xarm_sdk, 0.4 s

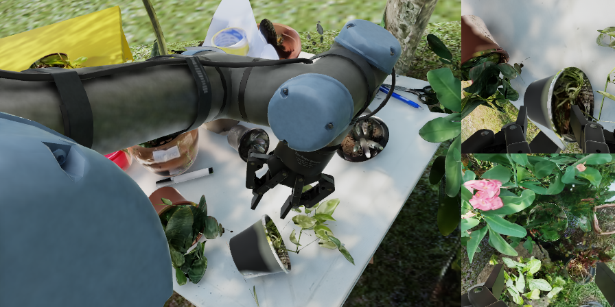R 374 -376 420, 46 -3 -89, -2 -100 3, 88. L 391 220 126, -22 49 -84, 15 -84 -53, 45. Camera 0 0 713, 59 39 -71, 32 -92 -24
right.set_servo_cartesian([374.1, -376.3, 420.2, 178.1, -27.7, -0.2])
right.set_gripper_position(850)
left.set_servo_cartesian([391.4, 219.9, 126.1, -148.0, 6.6, 14.1])
left.set_gripper_position(435)

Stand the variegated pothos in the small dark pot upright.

left.set_servo_cartesian([387.9, 226.1, 115.0, -148.0, 6.6, 14.1])
left.set_gripper_position(275)
